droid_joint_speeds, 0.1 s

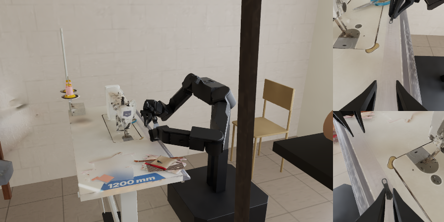R joints -29 31 28 -115 -55 13 67, 523 -73 58, 42 70 -58, 86 -51 1, 11. L joints 58 -47 -62 90 72 -52 -39, 534 114 49, 2 -82 -57, -100 -3 0, 29. Torso joints 160. Base. Camera 1056 1640 805, -35 -87 -34, -93 37 0

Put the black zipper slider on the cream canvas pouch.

[-0.13, -0.28, 0.16, 0.11, 0.02, 0.02, 0.02, 1.00, 0.00, 0.00, 0.00, 0.00, 0.00, 0.00, 0.00, 0.70, 0.000, 0.000, 0.000, 0.00]
